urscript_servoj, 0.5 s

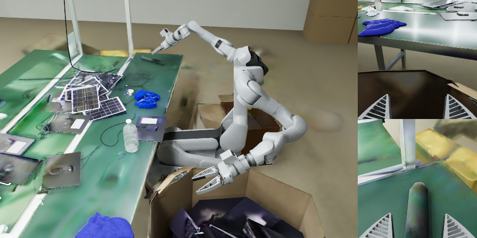R joints -60 -73 7 -90 105 -63 -50, 625 -634 96, 69 -35 -63, -45 -89 0, 64. L joints 142 -4 -88 -137 -47 40 -40, 183 650 22, 86 30 -42, 33 -94 0, 69. Camera 129 1623 1037, 11 -82 -56, -99 -14 0
servoj([-1.0454, -1.2655, 0.1186, -1.5689, 1.8383, -1.0981, -0.8783]) # right
rq_move(119) # right
servoj([2.4821, -0.0721, -1.5279, -2.3942, -0.8236, 0.6968, -0.6934]) # left
rq_move(109) # left

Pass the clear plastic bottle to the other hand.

rq_move(116) # right
servoj([2.4122, -0.1780, -1.4522, -2.6254, -0.8454, 0.6995, -0.6018]) # left
rq_move(21) # left
